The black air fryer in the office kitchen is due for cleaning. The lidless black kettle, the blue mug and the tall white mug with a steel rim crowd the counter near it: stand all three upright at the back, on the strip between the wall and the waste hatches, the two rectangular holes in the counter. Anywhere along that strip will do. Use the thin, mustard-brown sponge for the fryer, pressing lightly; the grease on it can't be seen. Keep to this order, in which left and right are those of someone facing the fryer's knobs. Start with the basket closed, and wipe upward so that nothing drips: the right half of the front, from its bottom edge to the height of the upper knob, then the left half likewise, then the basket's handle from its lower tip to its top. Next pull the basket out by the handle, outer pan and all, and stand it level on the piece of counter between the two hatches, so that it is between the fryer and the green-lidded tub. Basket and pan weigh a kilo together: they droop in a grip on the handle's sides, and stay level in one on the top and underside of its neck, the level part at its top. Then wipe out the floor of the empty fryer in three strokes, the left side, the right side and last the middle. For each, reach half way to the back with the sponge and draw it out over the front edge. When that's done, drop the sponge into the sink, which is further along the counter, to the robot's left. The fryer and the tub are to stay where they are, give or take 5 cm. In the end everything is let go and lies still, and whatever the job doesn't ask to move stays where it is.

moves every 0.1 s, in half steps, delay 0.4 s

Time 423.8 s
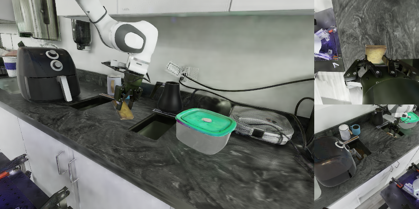C520 R466570409470595496556521580060e412445339

R395476592528496532490
R393474591529496529490
R392470590529498526490
R391468585529498526490
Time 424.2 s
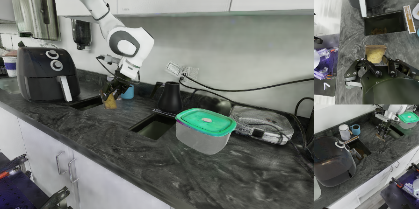C520 R444567430448584513550518585060e414447343

R394468579528498524490
R397470576527498523490
R429476555520498515490
R455482537511500509490
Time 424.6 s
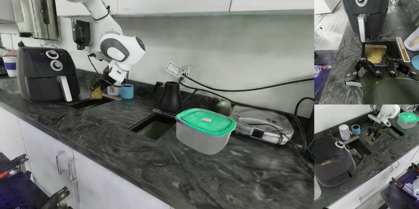C520 R421561449431567528545510589060e414449347

R485490517506500506490
R494494506
hold
R498494501
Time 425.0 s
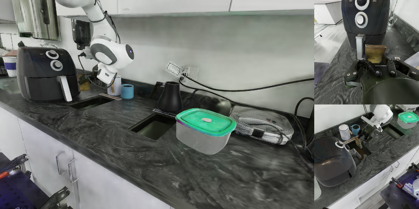C520 R403557462422552536543502590060e414451350

R497494502
R497494502
R498496501
hold
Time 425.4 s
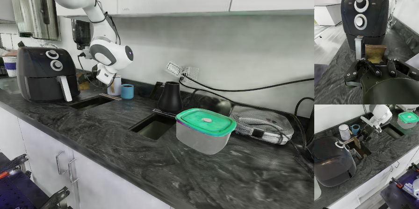C520 R402556463422550537543501590060e415452351

hold
hold
R494512509499498498490
R487526516499496498490
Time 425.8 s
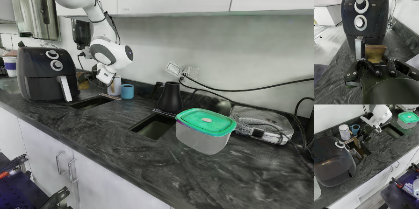C520 R401556464422550537543501590060e415452351

R474556537499492496490
R466574549498490494490
R460572551497492495490
R458558545498496497490
R465532531499498496490
R468520524498500494490
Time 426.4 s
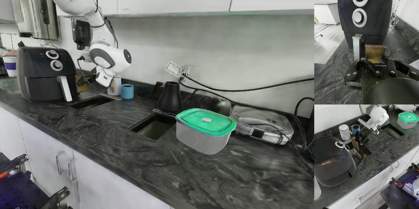C520 R397563468421551533539500592060e416456356

R473508521497500495490
R473506518497500495490
R485506513
R489506509
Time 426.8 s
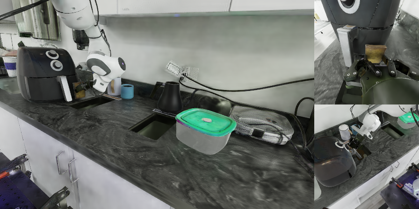C520 R388573476421554531536500593060e418464365

R493504507
R494504506
R494504506
R494504506
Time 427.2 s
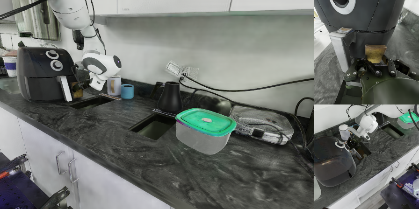C520 R384574478423556530536500593060e415464366

R494504506
R494504506
R494504506
R496504505
R494498506
R494492506
R494480506502500503490
R493470504503500508490
R496466501505500518490
R501468497509500525490
R497468499509500520490
R495466503505500511490
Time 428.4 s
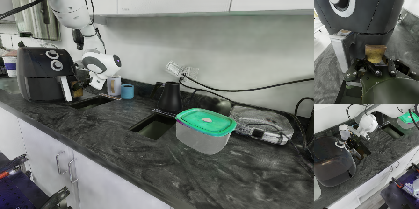C520 R384572479422555530537500593060e416464366

R487462509499502496490
R486460507498504489490
R481462508499504481490
R481466508500504476490
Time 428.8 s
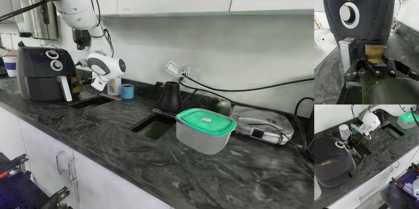C520 R385565478416542533537500593060e419464364

R483462511509500467490
R483456511518498462490
R480446513527494461490
R478446514534490458490
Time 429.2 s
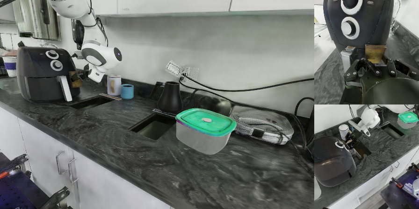C520 R383557480421550536539496592060e413457360

R475442517540486459490
R473442518542484462490
R472444516537480461490
R470444516531478460490
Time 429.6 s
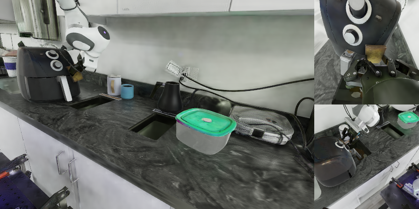C520 R381547482438565543531470590060e402448353

R465446519521480459490
R460448520514482459490
R459452525510484464490
R457452526510484472490
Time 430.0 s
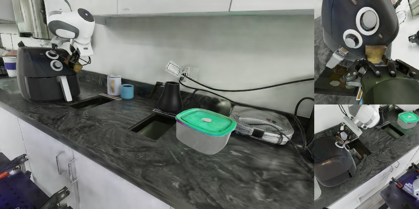C520 R379535486452568555505439579060e394443346

R464468522507486481490
R472478516504492488490
R484492508501496494490
R487498506
